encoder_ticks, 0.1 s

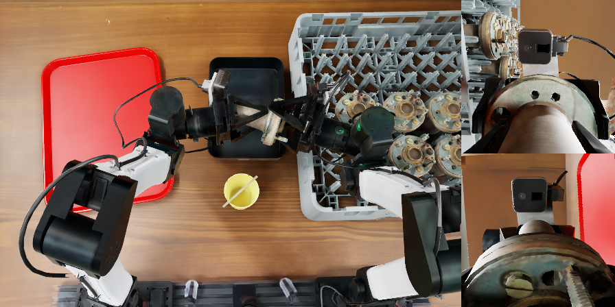R joints 5 96 31 63 -64 88, 334 -62 208, 33 94 -1, -3 -1 -100, 93. L joints -18 106 46 56 64 -88, 338 -37 208, 10 -99 -2, 4 -2 100, 46. Camera 42 30 909, 30 -1 -95, -3 -100 0
2105,3140,2406,2761,1317,3054,93,1840,3258,2571,2688,2774,1049,46

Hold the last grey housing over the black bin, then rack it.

2105,3140,2406,2761,1317,3054,52,1841,3257,2572,2688,2769,1051,0
